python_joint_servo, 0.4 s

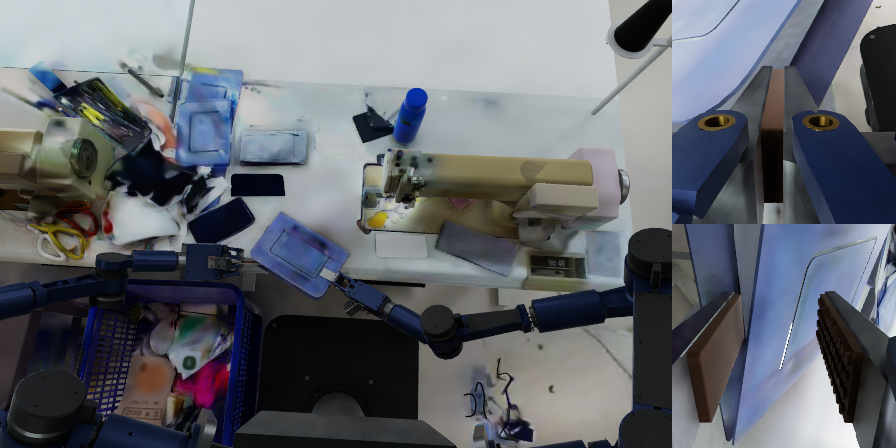R joints -30 66 -111 -5 41 -9, 317 39 39, 43 72 -54, 28 46 84, 32. L joints 51 21 -106 -16 -27 -15, 350 220 21, 14 -83 -54, -97 0 -26, 0. Camera 144 20 1174, 26 1 -97, 5 -100 0
right.servo_j([-0.521, 1.148, -1.939, -0.083, 0.720, -0.163])
right.gripper.move(0.032)
left.servo_j([0.895, 0.369, -1.846, -0.279, -0.478, -0.256])
left.gripper.move(0.000)

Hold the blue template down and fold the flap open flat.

right.servo_j([-0.507, 1.161, -1.926, -0.065, 0.721, -0.166])
right.gripper.move(0.034)
